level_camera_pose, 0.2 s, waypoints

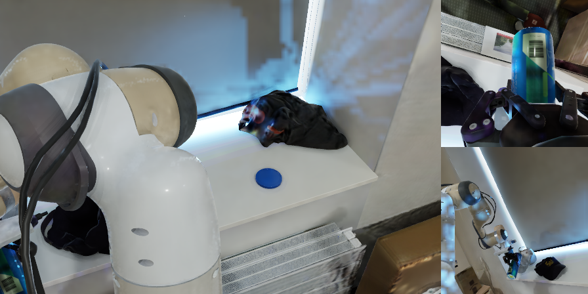R -467 797 516, -1 100 -7, -79 -5 -61, 73. Camera 907, 0 66 75, 100 0 0
R383699379499600493421495439073

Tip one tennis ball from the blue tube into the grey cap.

R386700379505600493419500441055
